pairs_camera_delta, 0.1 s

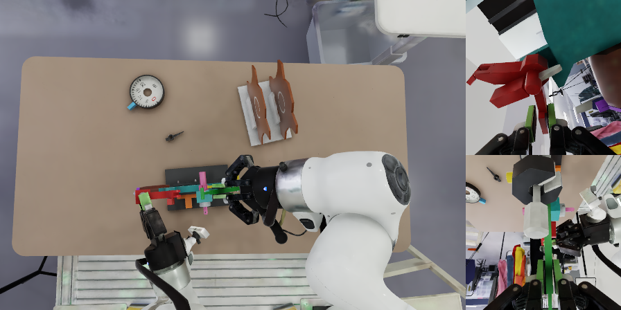R -25 74 677, -72 12 68, 9 99 -7, 9. L -208 101 773, -31 -95 -4, -44 10 89, 13. Camera 1020, 6 -8 -99

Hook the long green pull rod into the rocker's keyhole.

R: position x=-13 y=+1 z=+9 rotation rx=+0.6 ry=+9.2 rz=-0.2 grip=-9 | L: position x=+0 y=+0 z=+0 rotation rx=-0.1 ry=-0.1 rz=+0.0 grip=+1
